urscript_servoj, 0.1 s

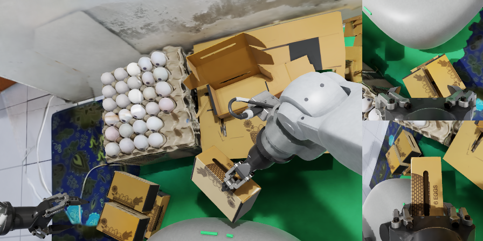R joints 37 54 -106 93 107 -40 -32, 316 -40 300, -40 56 -73, 55 -49 -68, 61. L joints -47 28 97 -125 15 -32 69, 196 358 326, 1 -30 -96, -74 64 -21, 96. Camera 317 -200 974, 18 40 -90, 9 -92 -39
servoj([0.6481, 0.9491, -1.8557, 1.6276, 1.8711, -0.7024, -0.5621]) # right
rq_move(95) # right
servoj([-0.8274, 0.4822, 1.6984, -2.1791, 0.2605, -0.5509, 1.2064]) # left
rq_move(3) # left

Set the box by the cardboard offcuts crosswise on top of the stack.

servoj([0.5981, 1.0516, -1.8352, 1.5697, 2.1201, -0.7241, -0.5289]) # right
rq_move(108) # right
servoj([-0.7508, 0.2813, 1.6445, -2.1758, 0.1860, -0.5526, 1.1313]) # left
rq_move(0) # left
